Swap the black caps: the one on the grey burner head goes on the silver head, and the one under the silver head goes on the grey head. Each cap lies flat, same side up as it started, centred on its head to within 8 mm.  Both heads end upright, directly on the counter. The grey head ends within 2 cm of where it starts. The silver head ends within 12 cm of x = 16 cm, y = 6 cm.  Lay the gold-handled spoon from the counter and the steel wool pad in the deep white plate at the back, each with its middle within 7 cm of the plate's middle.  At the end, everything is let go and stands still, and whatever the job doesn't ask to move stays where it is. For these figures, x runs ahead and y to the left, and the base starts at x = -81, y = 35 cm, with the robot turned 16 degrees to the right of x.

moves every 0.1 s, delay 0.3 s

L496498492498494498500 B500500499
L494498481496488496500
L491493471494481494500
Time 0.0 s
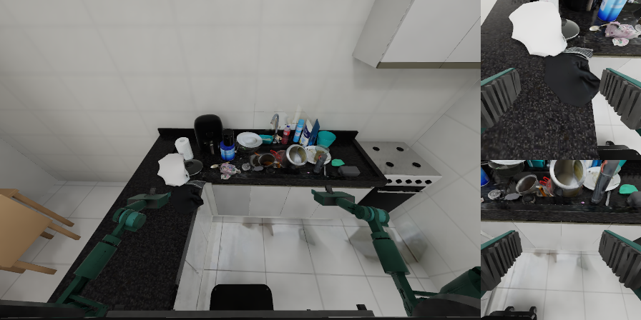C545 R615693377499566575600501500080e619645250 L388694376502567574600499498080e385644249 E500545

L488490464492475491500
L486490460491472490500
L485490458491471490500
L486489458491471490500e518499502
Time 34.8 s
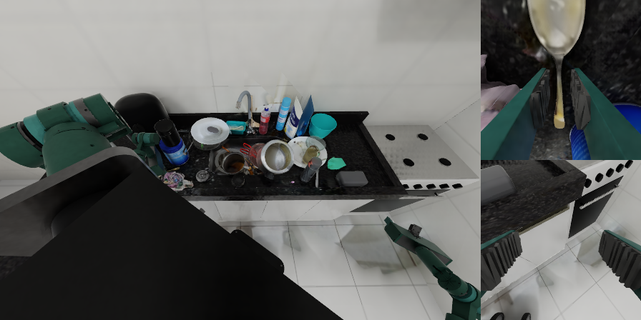C556 R677693287541566563583501445080e609645180 L384714369500600501457499590020e396642300 E534556

L500501500
L500502500
L500503500
L500503500
L500503500
L500503500
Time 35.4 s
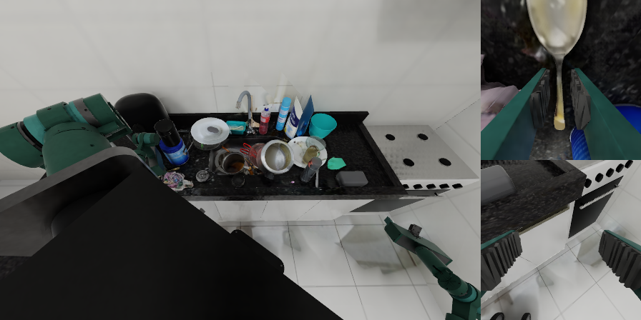C556 R677693287541566563583501445080e609645180 L384715369500600501457499590020e396642300 E534556

L500500500
L500500500
L500500499
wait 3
L500501500500500500480
L500501500500500500480
L500500501500500500489
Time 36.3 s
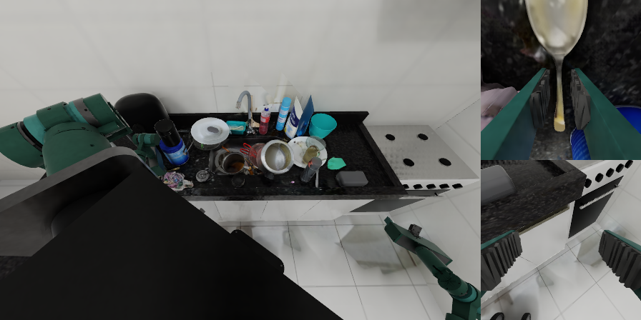C556 R677693287541566563583501445080e609645180 L384715369500600501457499590020e396642300 E534556

L500500500500500500490
L500501500500500500490
L500501500500500500490
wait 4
L497489500
L495477500
L495475498
L495474498
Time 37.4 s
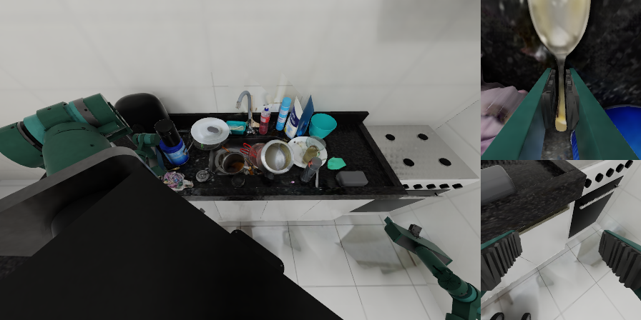C556 R677693287541566563583501445080e609645180 L385713369500600500457500590010e396642300 E534556

L502477494
L509481489500501500490
L512484488
L515487486500502500490
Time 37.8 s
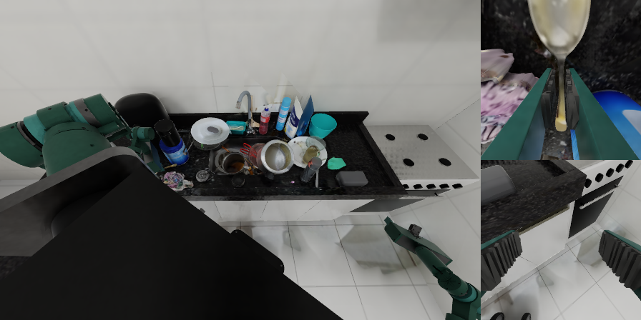C556 R677693287541566563583501445080e609645180 L383702368500600501457499590010e394642300 E534556

L520486486501502499490
L524484487502502499490
L529482490502502499490
L533482492502502499490
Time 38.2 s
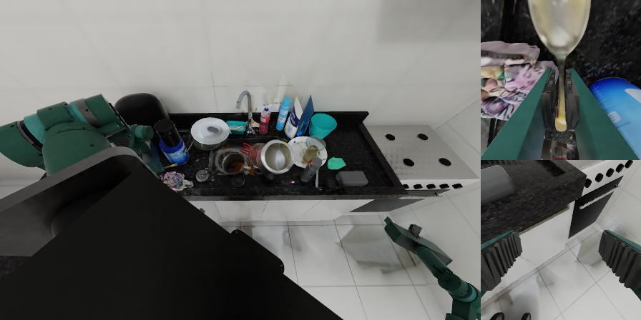C556 R677693287541566563583501445080e609645180 L390695363501600502459499591010e397642296 E534556

L536483497502502499490
L539484502502502498490
L539484511503503498490
L539484517503503498490
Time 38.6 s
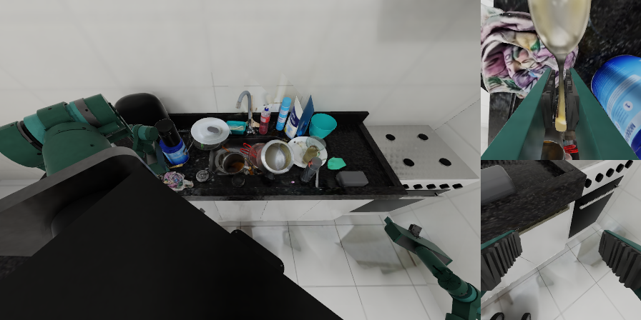C556 R677693288541566563583501445080e609645180 L403687359502600505462496593010e403643295 E534556

L537486521503502498490
L534489523502503498490
L531490526502504498490
L530489529503504498490e524500529
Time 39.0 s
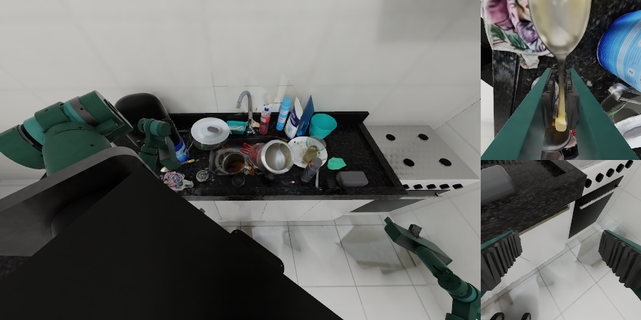C556 R677693287541566563583501445080e609645180 L421681364506599508466494594010e413645302 E534556

L528489532503505498490e522498530
L527490535503507498490
L523491536503508498490
L521492535503508498490
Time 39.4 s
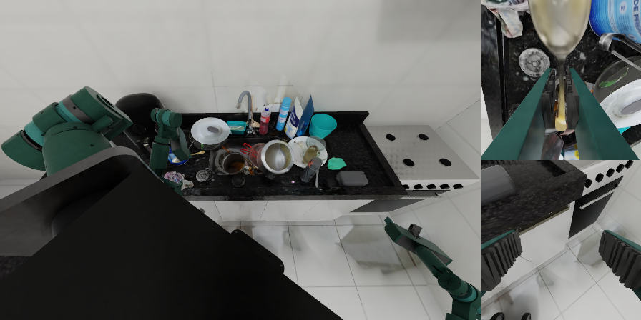C556 R677693287541566563583501445080e609645180 L434676377509599511472492596010e421645315 E534556

L519494537503509498490
L517495538502510498490
L515498542502512498490
L515499546502513497490
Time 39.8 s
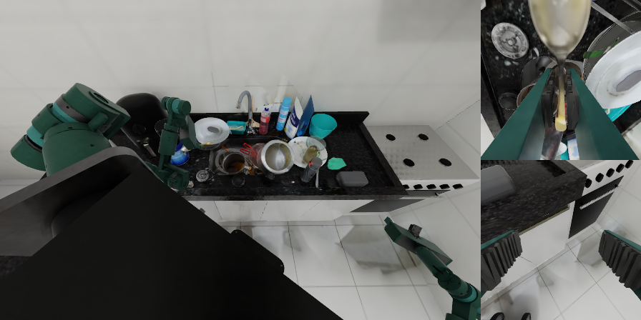C556 R677693287541566563583501445080e609645180 L443673392513598513485489598010e425642329 E534556

L513505550501515497490e502483538
L512508555502517497490e501479541
L509512550501515498490
L506515544501513499490
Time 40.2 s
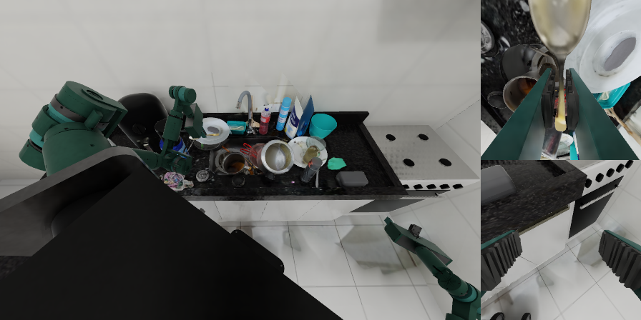C556 R677693287541566563583501445080e609645180 L450674411519597512506487599010e425636344 E534556

L504519530501508499490
L502524517500504499490
L500529506
L500531499
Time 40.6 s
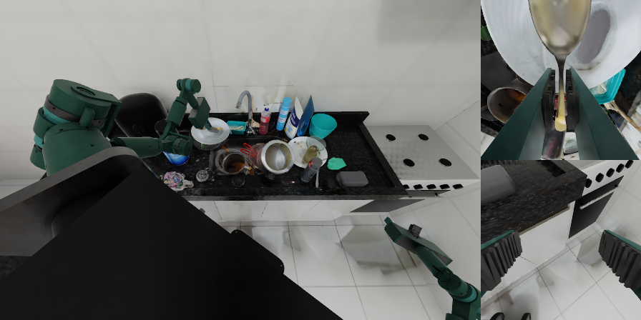C556 R677693287541566563583501445080e609645180 L453681430524597510524484596010e425629356 E534556

L500524498
L500517499
L500512500
L500509501
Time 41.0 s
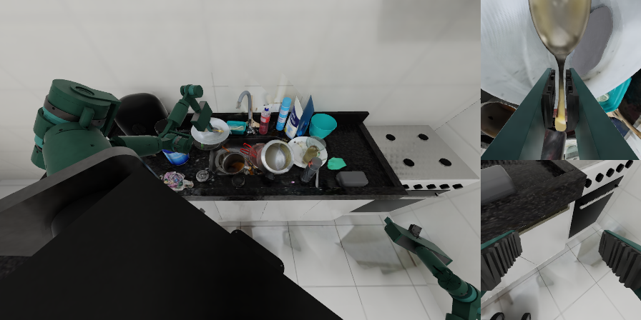C556 R677693287541566563583501445080e609645180 L453692431524597509526485595010e424628357 E534556

L500505500
hold
L500501500500499500515
L500501500500499500515
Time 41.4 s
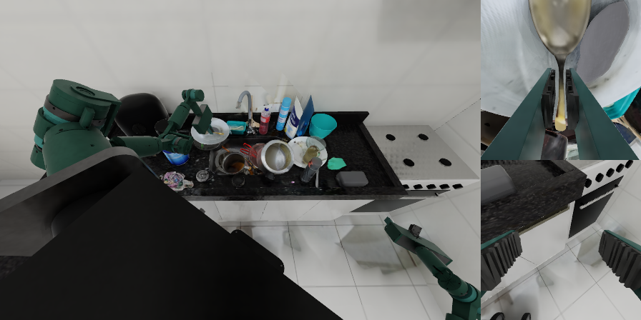C556 R677693287541566563583501445080e609645180 L453695432525596510526484595010e424629356 E534556

L499501500500500500510
L500500500
hold
hold
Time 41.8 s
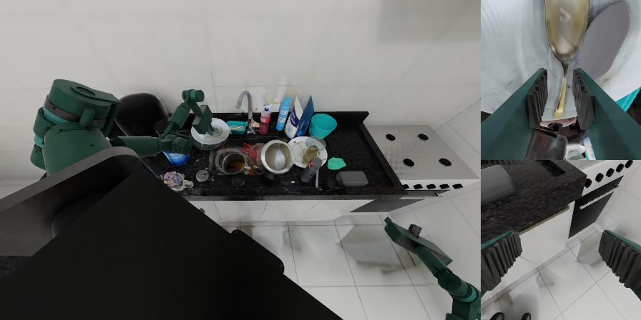C556 R677693287541566563583501445080e609645180 L453695432525596510526484595025e424629356 E534556

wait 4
L500487501
L500473502
L500468500500501500540
L500468497500501500540
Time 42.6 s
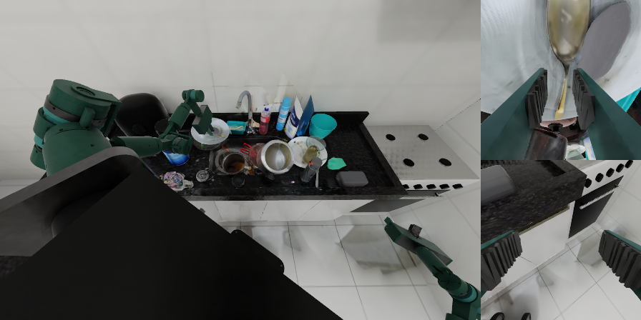C556 R677693287541566563583501445080e609645180 L453694431524597509526484595025e424629357 E534556

L499482480500509501540
L497496464499518502534
L495502459499520503523
L494504458499520504512
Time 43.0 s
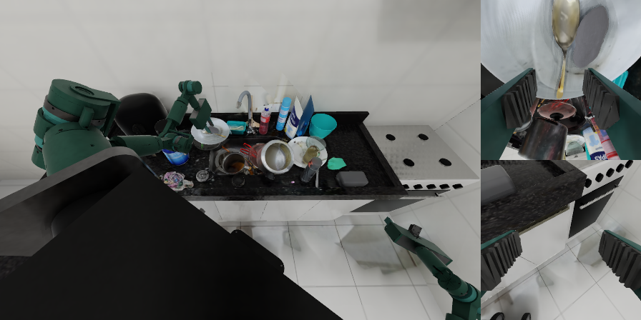C556 R677693287541566563583501444080e609645180 L453680429525596509531483593057e423629356 E534556

L494504458499521505500
L494504457500522505500
L493508457500521505500
L493510458501521505500
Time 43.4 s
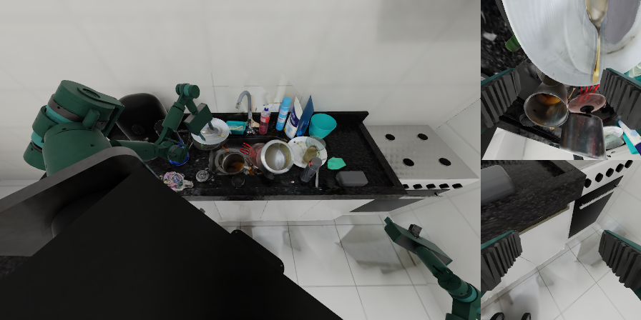C556 R677693287541566563583501445080e609645180 L451682411520598500560488579080e418633349 E534556

L494513460502521505500
L493517461502520506500
L492523457502522506500
L491528452503525505500
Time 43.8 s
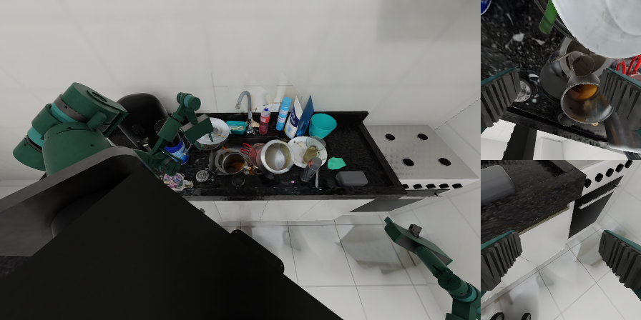C556 R677693287541566563583501445080e609645180 L448686393512599497583492555080e411638338 E534556

L491528454503523504500
L492526458502521504500e480503463
L494523466501517503500e484501470
L495519473501513501500
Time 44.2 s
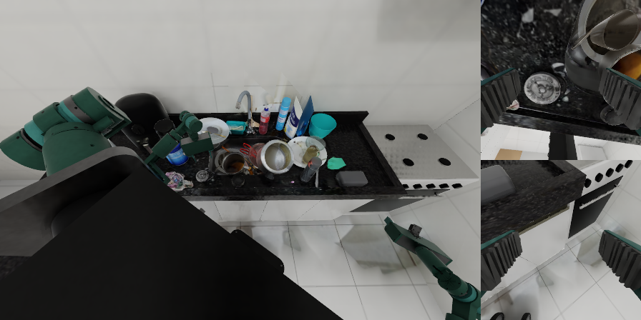C556 R677693287541566563583501445080e609645180 L445696374503600499597497522080e403641324 E534556

L496514483501509501500
L497512491500504501500
L499506496
L499501499
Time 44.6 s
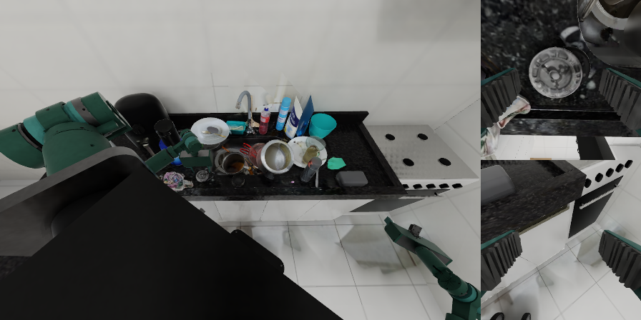C556 R677693288541566563583501445080e609645180 L442705362499600501600501502080e396641314 E534556

hold
hold
L499505498
L498508497
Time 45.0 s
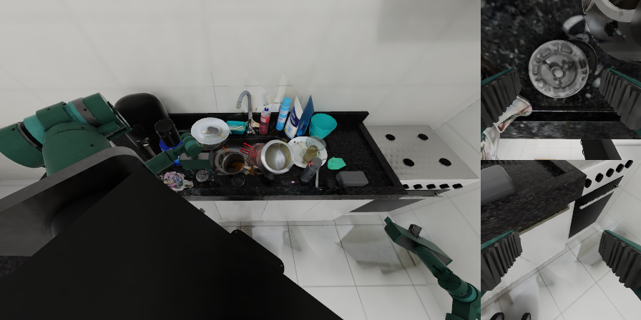C556 R677693287541566563583501445080e609645180 L443706362500600501600500500080e395641313 E534556

L498508498
L499507499
L500503499
hold
hold
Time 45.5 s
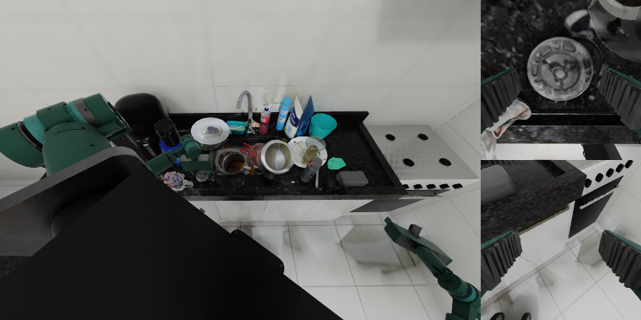C556 R677693287541566563583501445080e609645180 L442709362500600501600500500080e394640312 E534556

hold
L500502501
L499504500
L499503500
L500503500
L501504500
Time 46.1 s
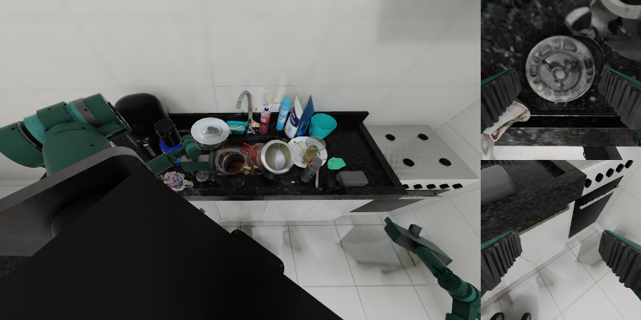C556 R677693287541566563583501445080e609645180 L442709361500600501600500500080e394640311 E534556

L500504500
L500503500
L500503500
L500504500
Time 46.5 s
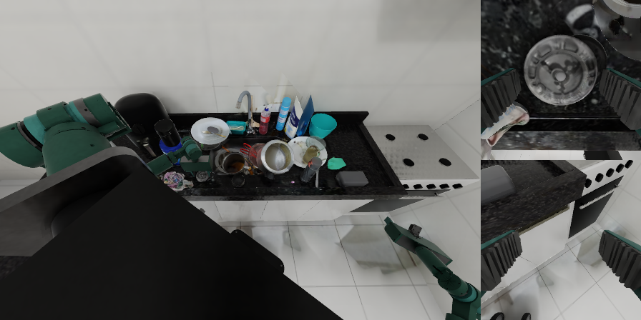C556 R677693287541566563583501445080e609645180 L442711361500600501600500500080e394640311 E534556

L500504500
L500503499
hold
hold
